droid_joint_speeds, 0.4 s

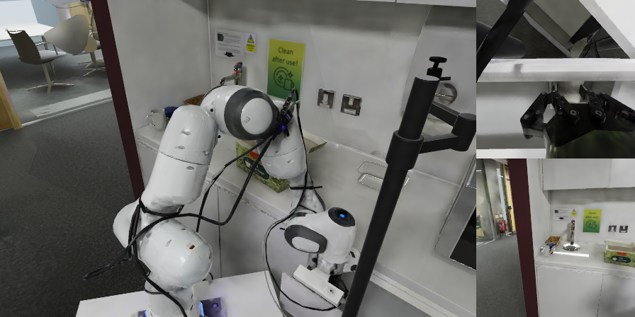R joints -47 29 -29 -142 46 161 -66, 437 35 -156, -2 -1 -100, -61 79 0, 54. Camera 88 -499 717, 14 84 -52, 99 -17 0

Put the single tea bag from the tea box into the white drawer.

[0.00, 0.00, -0.01, 0.00, -0.01, -0.02, 0.01, 0.21]
